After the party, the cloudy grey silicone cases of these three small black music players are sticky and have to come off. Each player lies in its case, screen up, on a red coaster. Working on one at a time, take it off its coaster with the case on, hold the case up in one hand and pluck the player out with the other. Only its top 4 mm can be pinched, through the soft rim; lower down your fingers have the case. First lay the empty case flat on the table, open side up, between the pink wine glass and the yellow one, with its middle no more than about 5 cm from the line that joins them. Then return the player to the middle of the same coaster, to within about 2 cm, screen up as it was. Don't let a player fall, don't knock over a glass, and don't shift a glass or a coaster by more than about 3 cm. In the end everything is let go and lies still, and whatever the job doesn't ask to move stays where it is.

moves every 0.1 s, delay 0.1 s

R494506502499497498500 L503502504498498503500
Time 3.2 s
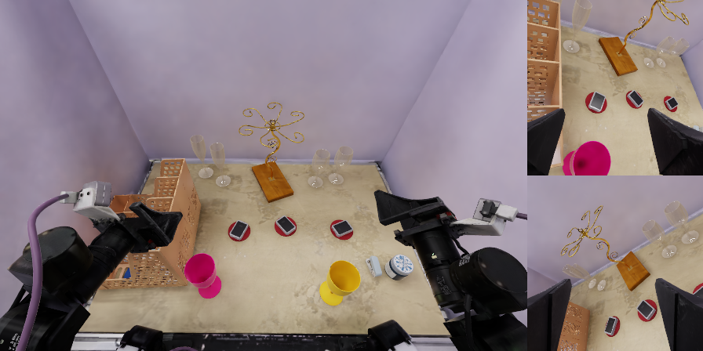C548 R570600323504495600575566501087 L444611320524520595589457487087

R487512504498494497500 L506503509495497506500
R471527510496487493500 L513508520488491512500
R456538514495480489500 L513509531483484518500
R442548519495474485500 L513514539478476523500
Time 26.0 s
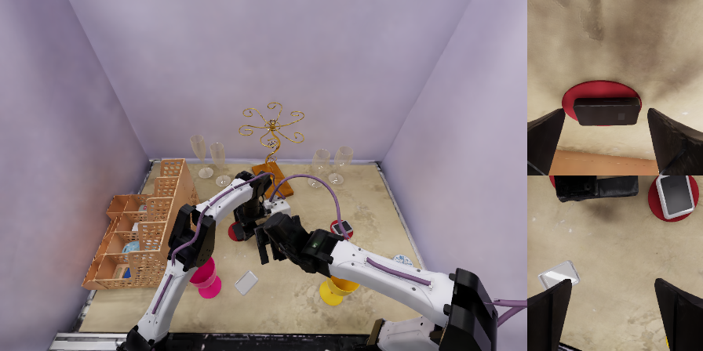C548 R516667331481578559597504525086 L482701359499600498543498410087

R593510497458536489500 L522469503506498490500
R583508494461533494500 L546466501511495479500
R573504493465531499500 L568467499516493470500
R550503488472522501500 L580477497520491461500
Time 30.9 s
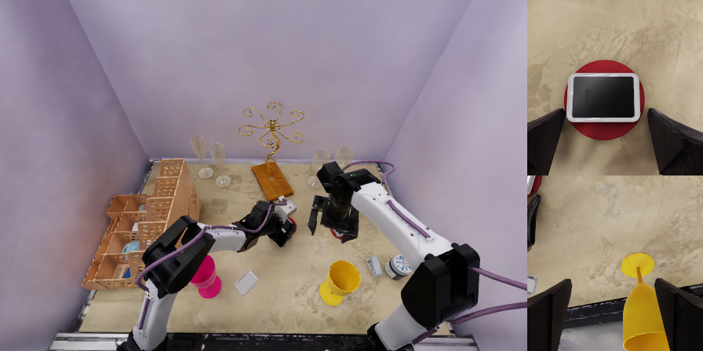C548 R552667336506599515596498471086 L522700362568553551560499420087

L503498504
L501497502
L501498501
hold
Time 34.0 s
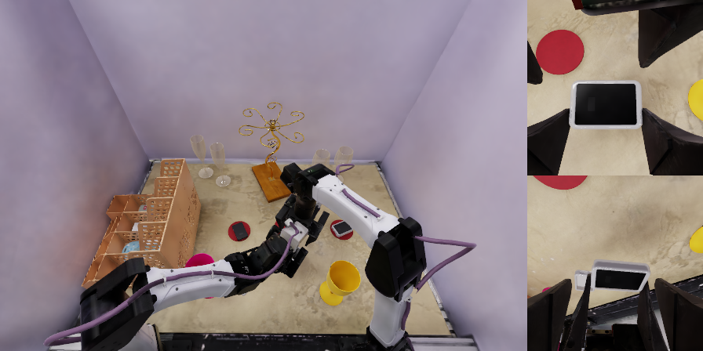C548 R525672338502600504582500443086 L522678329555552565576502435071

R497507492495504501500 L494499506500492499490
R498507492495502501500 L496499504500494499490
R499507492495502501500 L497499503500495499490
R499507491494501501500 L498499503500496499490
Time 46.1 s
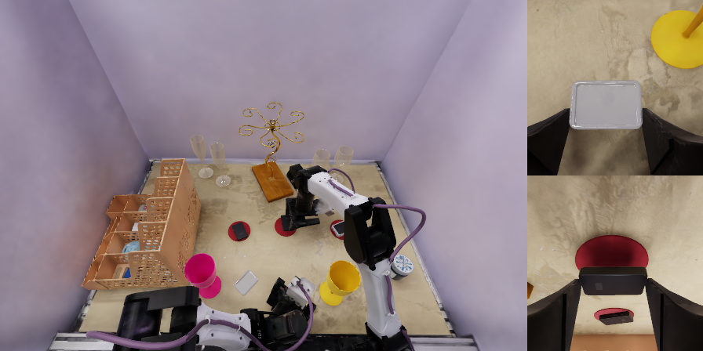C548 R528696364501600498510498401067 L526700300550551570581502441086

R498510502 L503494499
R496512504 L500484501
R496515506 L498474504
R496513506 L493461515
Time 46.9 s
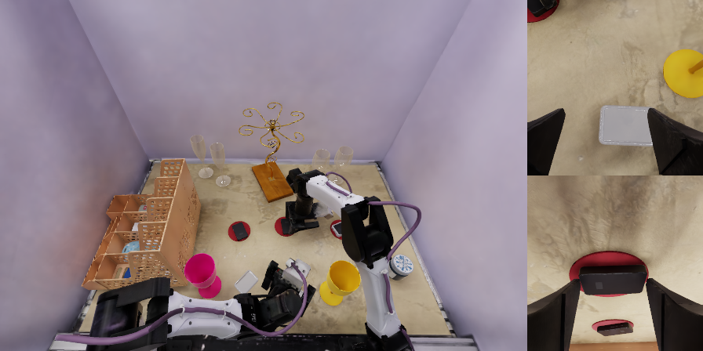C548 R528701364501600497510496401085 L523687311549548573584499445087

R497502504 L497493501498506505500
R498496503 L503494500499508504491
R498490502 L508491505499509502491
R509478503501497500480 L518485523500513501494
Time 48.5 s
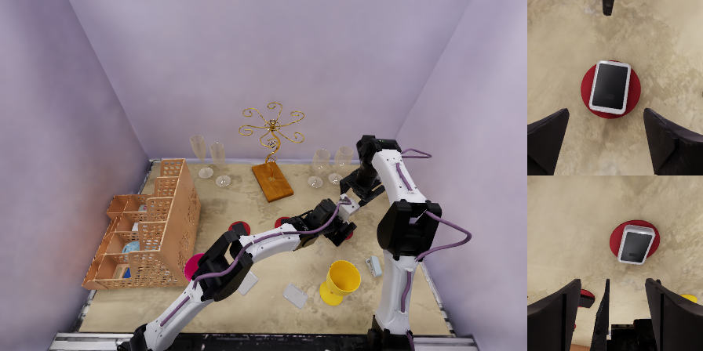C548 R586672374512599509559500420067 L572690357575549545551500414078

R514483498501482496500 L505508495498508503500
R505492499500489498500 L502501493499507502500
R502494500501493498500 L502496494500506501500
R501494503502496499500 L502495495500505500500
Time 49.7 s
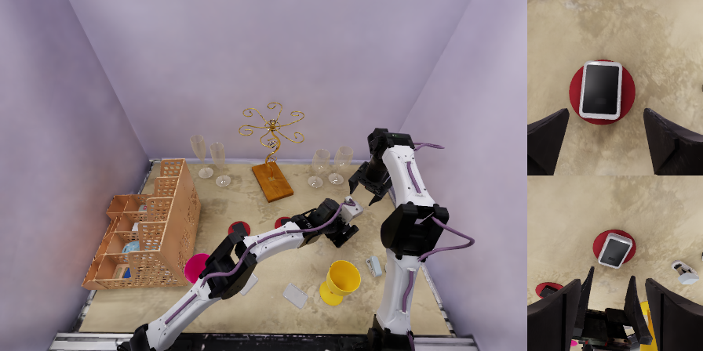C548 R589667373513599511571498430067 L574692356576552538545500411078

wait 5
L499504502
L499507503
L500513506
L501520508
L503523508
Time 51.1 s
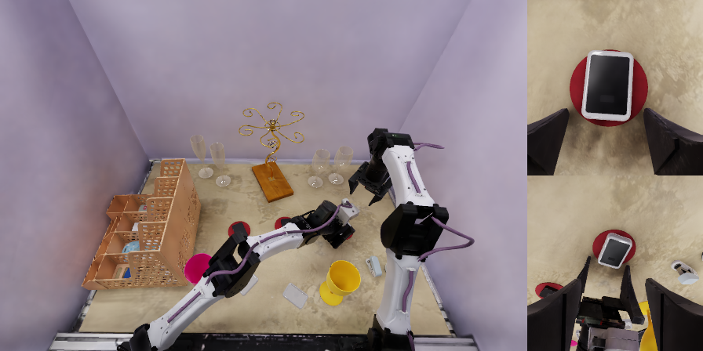C548 R589667373513599511571499430067 L573700358574555539546500411078

L507498502502500497500
L506498502502500497500
L506498502502500497500
L506499502501500497500
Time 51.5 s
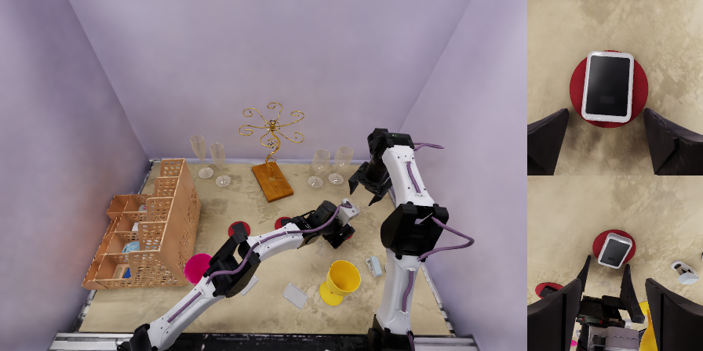C548 R589667373513599511571499430067 L573700358575553539546500411078

L504501501
L503502499
L501502498
L500502498
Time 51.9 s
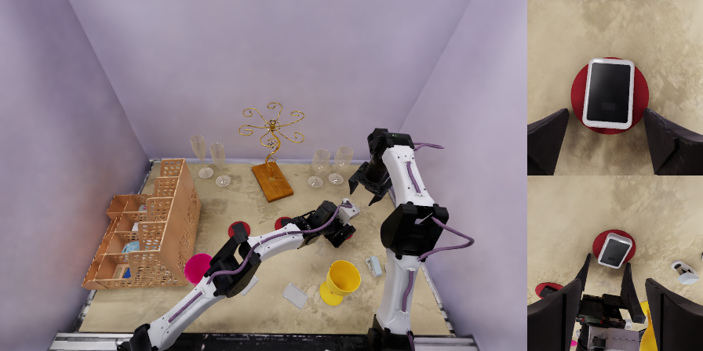C548 R589667373513599511571499430067 L575699359576552540546501411078

L500501498
L500502498
L500502498
L500502498
L500502498
L500502498
L499502498
L500502498
L499502499500500501460
L499502499500500501460
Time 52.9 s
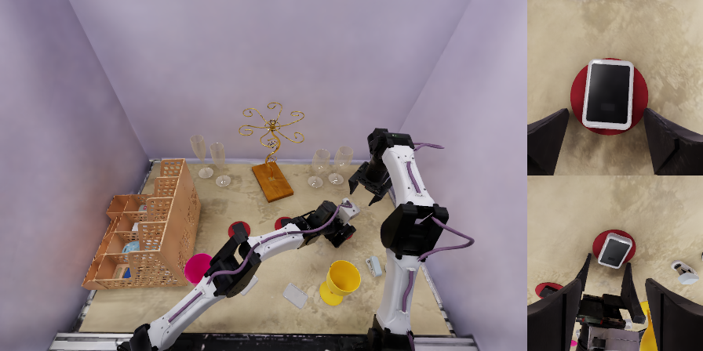C548 R589667373513599511571499430067 L575699359576551540546500411068

L499502500500500501470
L499502500500500501489
L499502500500500501489
L499502500500500501489
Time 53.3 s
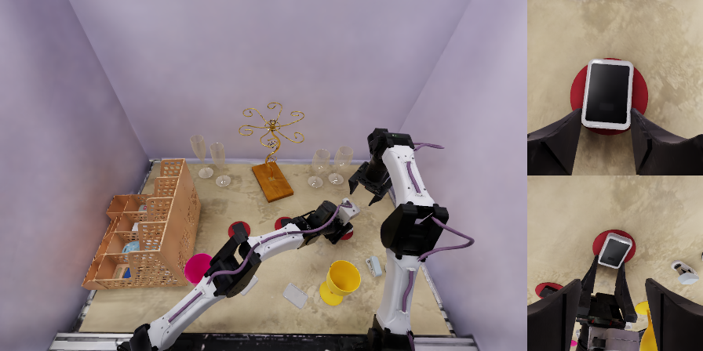C548 R589667373513599511571499430067 L575699359576551539546500411049

L499502500
L499502500
L498497499
L497492498
R496501497 L489482492500499501490
R492501495 L480471487500497501490
R475502485498500502500 L463462475500493501490
R461500476497500504500 L452453469500490500490
R443495466498500505500 L446445466502486497490
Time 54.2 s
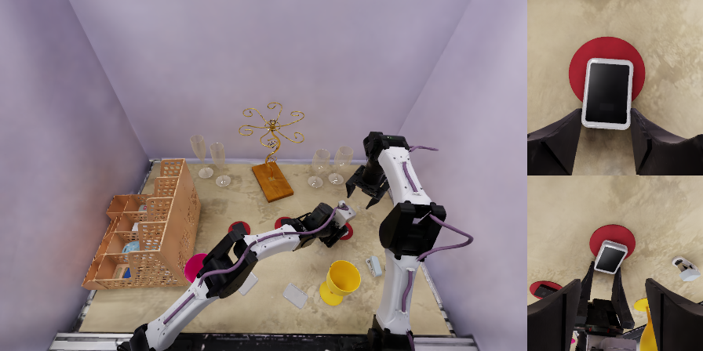C548 R584672369512599503572494431067 L564699352571558539548499412049

R430489460500501507500 L447437468505483494490
R424489453501502508500 L449433476508480491490
R422491451500503510500 L450434483509479489490
R429497453500505509500 L459441492509480489490
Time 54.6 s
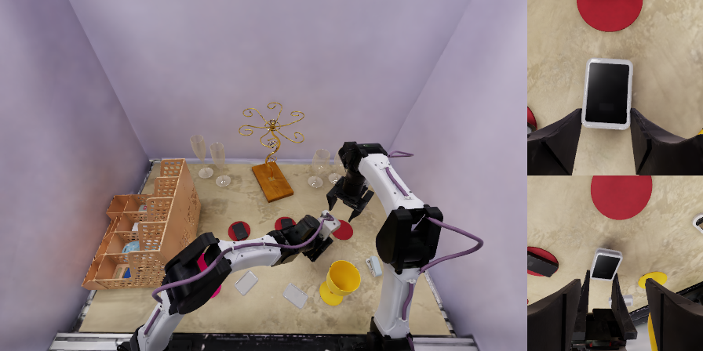C548 R562671354509600499575492434067 L545690339563561548559501419048

R435502458499506509500 L465452498508482490490
R449507468500506508500 L479463503507486492490
R460509477501506507500 L487472504505490493490
R474508488502506506500 L495476504505493494490
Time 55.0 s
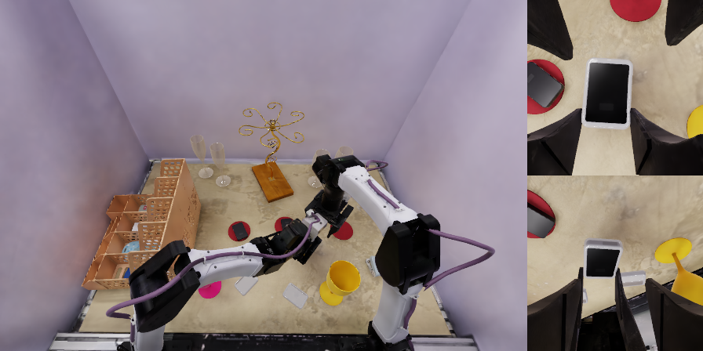C548 R545673342506600497575494434067 L536684337559557557569502427048

R483505494502505505500 L498477503504495494490
R490501498502504505500 L499476503505496494490
R494498499502503504500 L499476503505497494490
R496498497501502504500 L499476503505497494490
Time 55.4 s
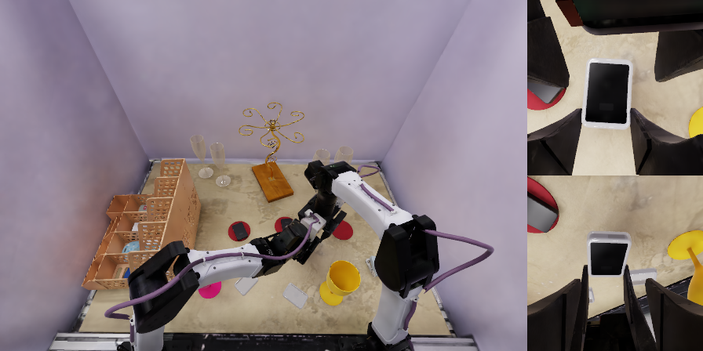C548 R542675342504600498573495432067 L536684337558557558570502428048

R497497496501502504500 L500477504504497494490
R497497496501501504500 L502481504503498495490
R497497495500501504500 L502491503502499497490
R497496496501501503500
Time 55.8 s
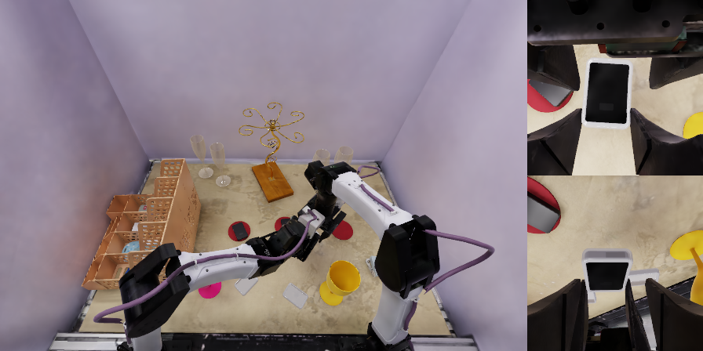C548 R542675341503600498572496431067 L536677338559551562572501430048

R498496498 L500504500
L499505499
L499505499
R500502500 L500505499
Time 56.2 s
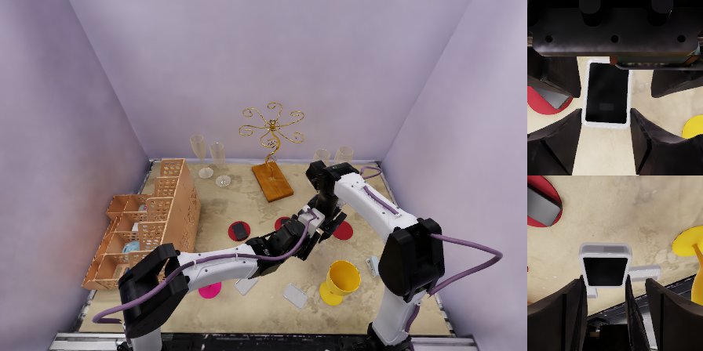C548 R541674341501600499572499430067 L536677338560551562572501431048

R501502500 L499505499
R501502500 L499505499
L500505499
L500505499
L499505499
L500505499
L500505499
R500503501 L500505499
R499505502501502499500 L500504499
R498507503502503499500 L500504499
R496509504504504499500 L500504499
R496507505504504499500 L500503499
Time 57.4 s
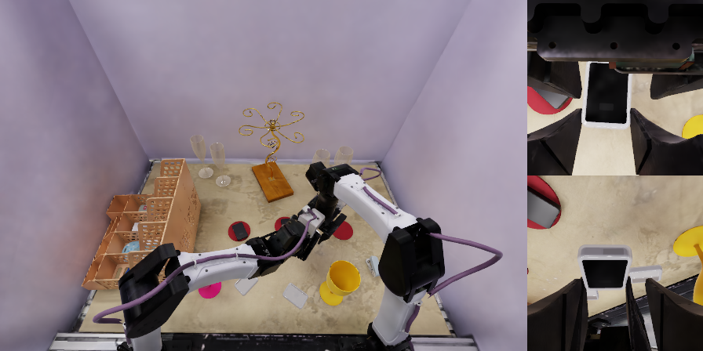C548 R541676341501600499570498429067 L536677338559551562572501431048

R496505506505503499500 L499502499
R497500507505503499500
R499499505504502498500
R500497504504501498500
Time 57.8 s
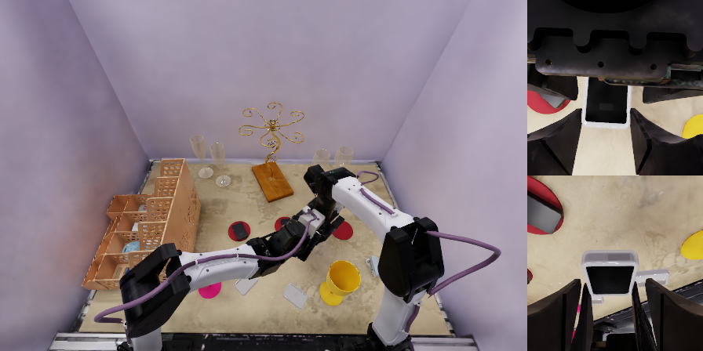C548 R539678341501600500568500426067 L536678338559551562572501430048

R501497503503500498500
R501497502503500498500
R502497502503500498500
R501497502503500498500
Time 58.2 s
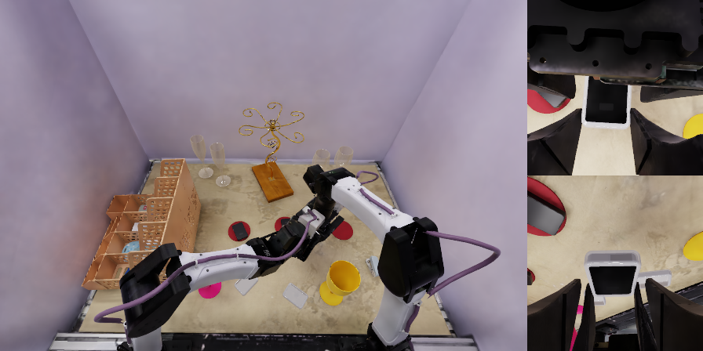C548 R539678342501600501568500426067 L536678338559552562572501430048

R501497501
R501498501
hold
hold
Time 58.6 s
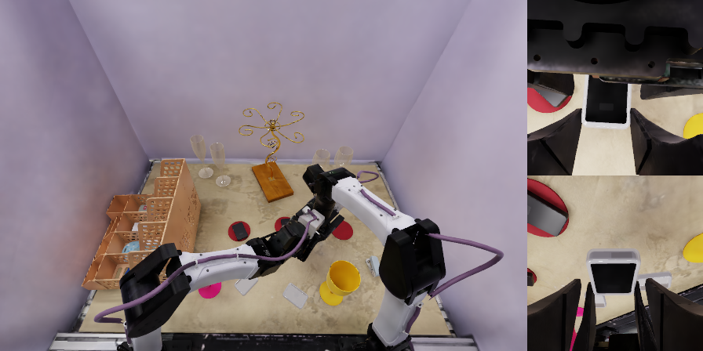C548 R540677342503600504568501426067 L536678338559552562572501430048

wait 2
R499501499
R499502499499500501500
R499503499
R498503499499500502500
R498502499
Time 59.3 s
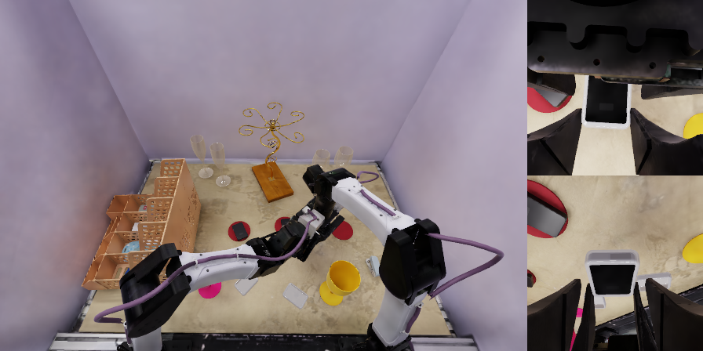C548 R540678342503600503568500426067 L536678338559552562572501430048

R498501500
R498500500
R498500500
R498500500
hold
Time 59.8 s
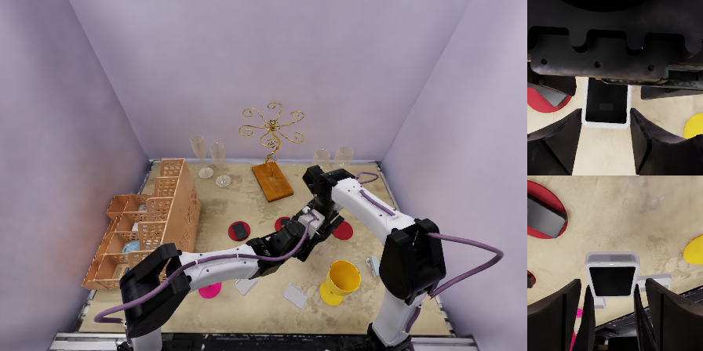C548 R540678342503600503568501426067 L536678338559552562572501430048

hold
hold
hold
hold
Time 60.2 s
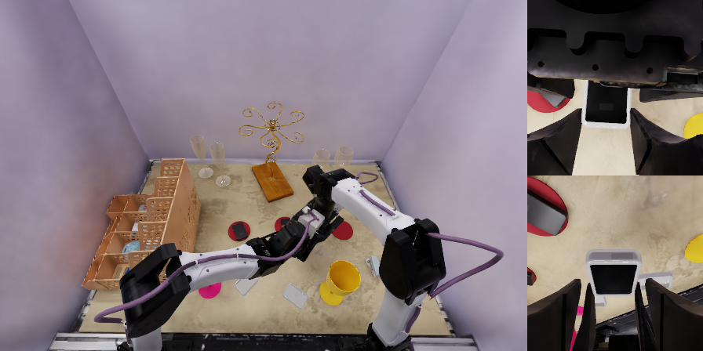C548 R539678342501600503568501426067 L536678338559552562572501430048

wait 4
R500501500
R500502500
hold
hold
hold
R501502499
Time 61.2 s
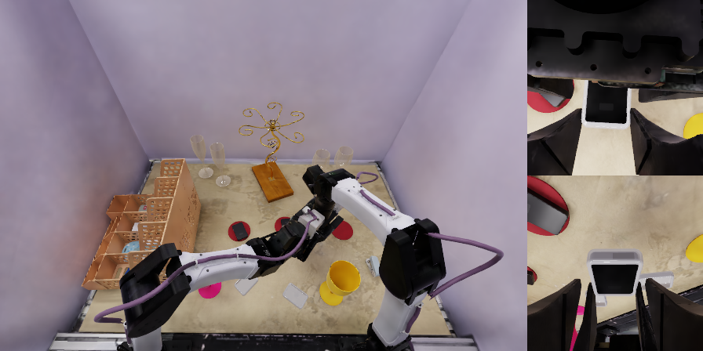C548 R539678342501600503568502426067 L536678338559552562572501430048

R501502499
hold
hold
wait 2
R500500500500500500466
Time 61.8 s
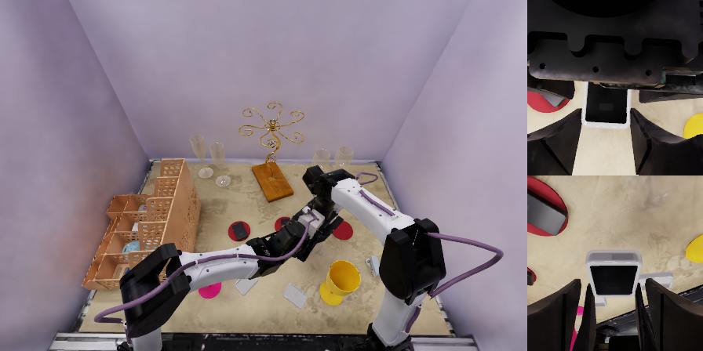C548 R539678342501600503568501426067 L536678338559552562572501430048

R500500500500500500466
R500500500500500500476
R500500500500500500490
R500500500500500500490
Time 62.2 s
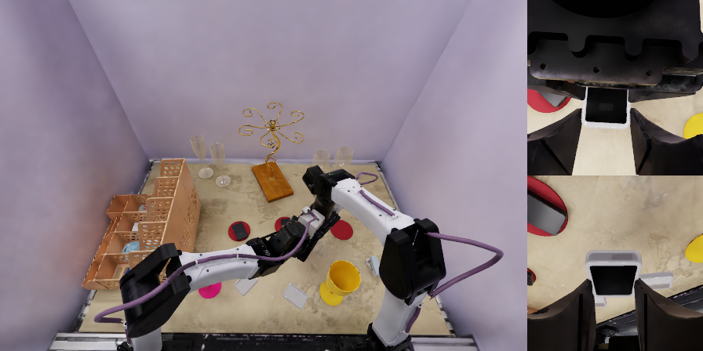C548 R539678342501600503568501426043 L536678338559552562572501430048

R500500500500500500490
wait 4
R500497500
R500495500
R500489500
R500483501
R500479502
R500477502
R499482501 L500503501
R499487501 L500505500
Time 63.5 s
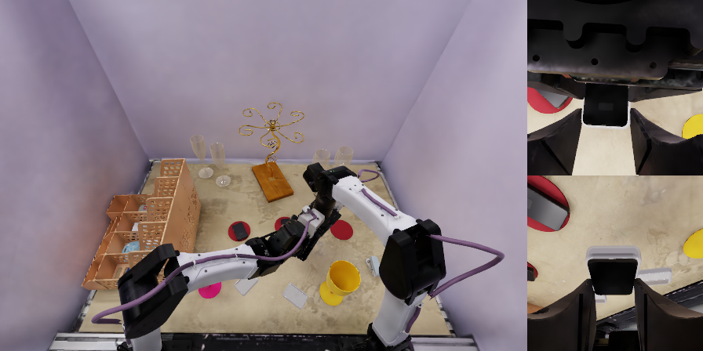C548 R539675342501600503568502426043 L536677338559551562572501431048

R500491501 L500505500
R500491500 L501505500
R500491501 L500505500
R500493501 L500505500
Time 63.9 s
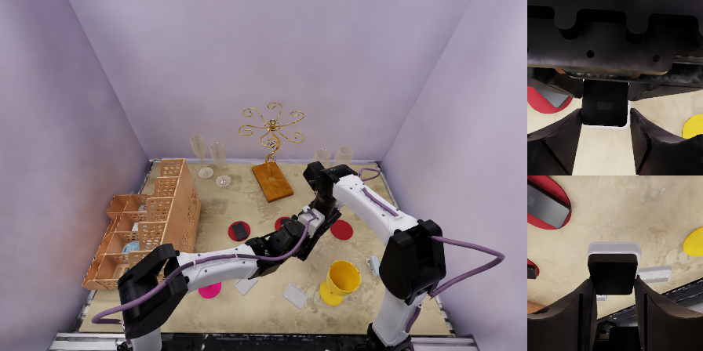C548 R539674342501600503568502426043 L536677338559551562572501431048

R500496500 L500505500
L500505500
L500504500
L500504500
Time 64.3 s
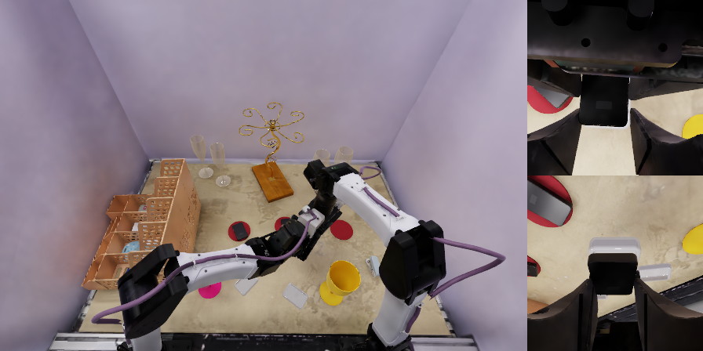C548 R539672342501600503568502426043 L536677338559551562572501431048

L500504500
L500504500
L500504500
L500502500
hold
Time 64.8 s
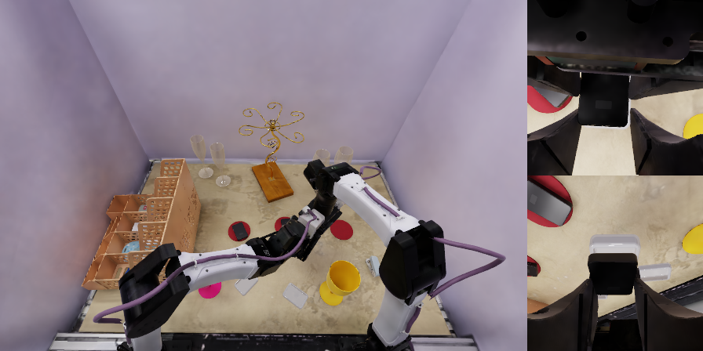C548 R539672342501600503568502426043 L536678338559552562572501431048

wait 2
R503499503 L499500500
R506499506 L498500499
R513498513 L495501496
R520499519 L493503493
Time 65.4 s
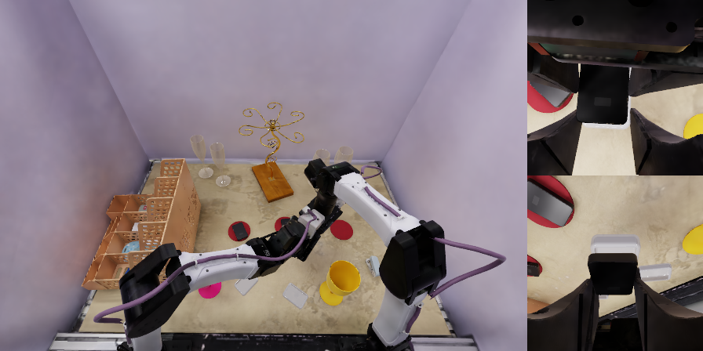C548 R540672343501600504567503426043 L535678338559552562572501431048

R529501524498497500490 L487505487500499499490
R535503524496494499490 L485501483501497498490
R543511521495489499490 L478498471502493496490
R548518519494485499490 L473493464504489494490
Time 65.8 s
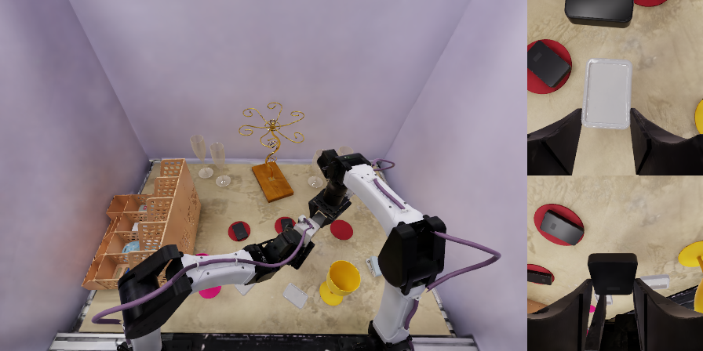C548 R551670353501600506566504425043 L529687332555558560572503430048

R552533516494483499490 L463491457505484492490
R553545518494482500490 L456492455506479492490
R549553519496483501490 L449492456506476492490
R544558521497484501490 L446492456506473492490
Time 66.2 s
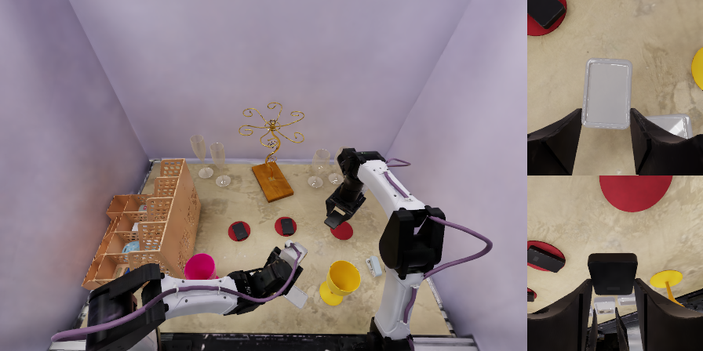C548 R568679358502600499574498432043 L516691313549557566578505438048

R532553517499486501490 L447494461505473493490
R522547512499488501490 L447499464504473495490
R510533506500491501490 L457509478503476497490
R502523503500493501490 L466518489503478500490
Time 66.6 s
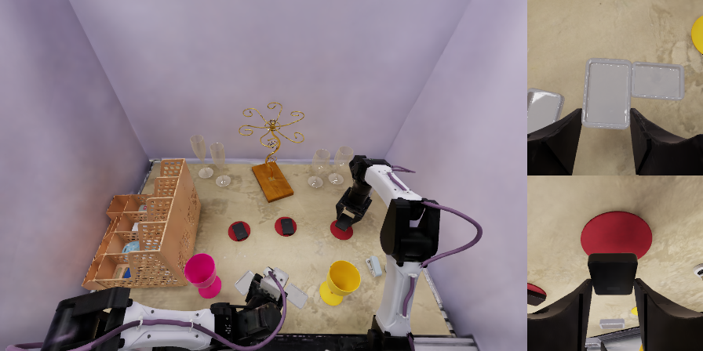C548 R578691363502600498579497439043 L506691298542553574587500451048

R499516500500495501490 L480520503504483501490
R499514498499497501490 L490520511504487501490
R498514497498497502490 L494512511504491501490
R498513496498498502490 L499502510504494498490
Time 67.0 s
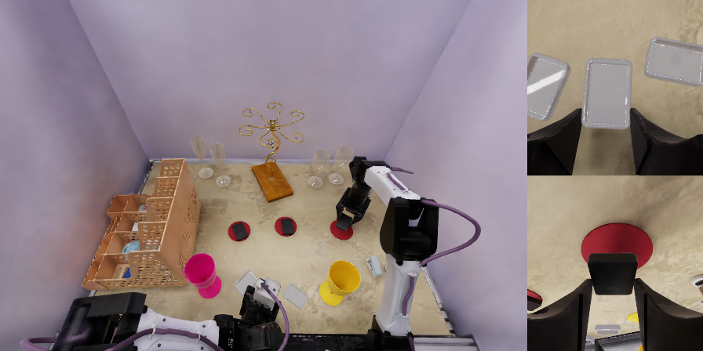C548 R578692364502600500581498441043 L502698296533554577591502459048

R498513496498498502490 L499495510505494497490
R498513496498498501490 L498494510505495498490
R498511496497499501490 L496495510504495499490
R499508498 L495495509504495500490
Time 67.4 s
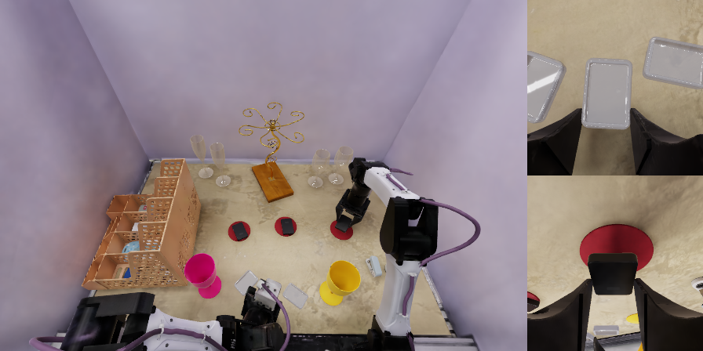C548 R578694363501600499581498442043 L504698297534554577592501460048

R499504499 L494495509504495500490
L494495509504495500490
L494496508504495500490
R500498499 L496497506503496500490
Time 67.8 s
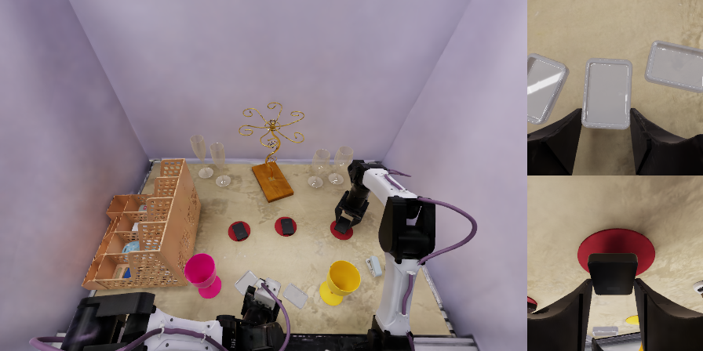C548 R578696363501600498582498442043 L503698298532552579593501462048

R500498499 L497498503
R500498500
hold
hold
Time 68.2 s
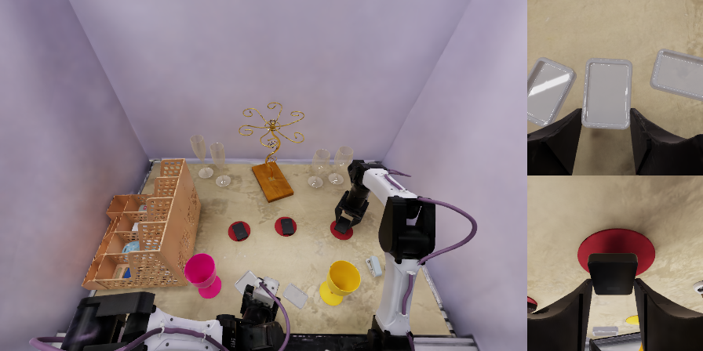C548 R578696363501600498582498442043 L502697299530550581593501465048

hold
hold
R500498501
hold
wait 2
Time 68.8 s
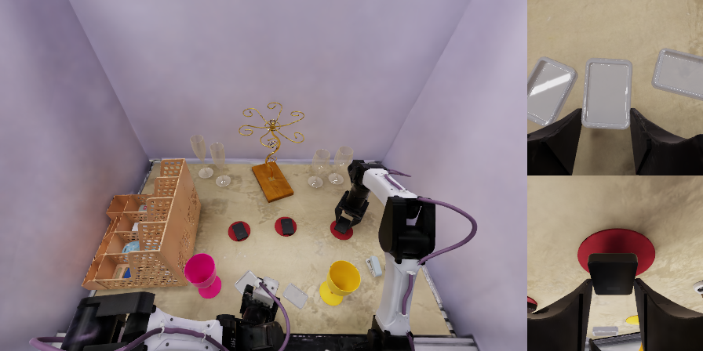C548 R578696363501600498582498442043 L502697299530550581594502465048

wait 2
L503501500
L504503500
L506505501
L509505502
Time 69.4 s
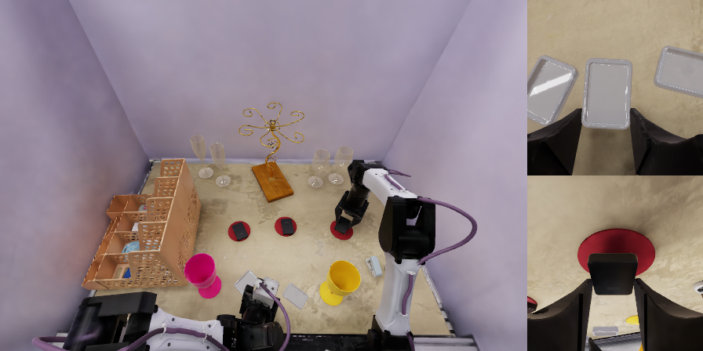C548 R578696363501600498582498442043 L501699299528551581593504465048

L511502503
L512500503499501496490
R501500500 L509500502499501497523
R501502500 L508500501499502498523
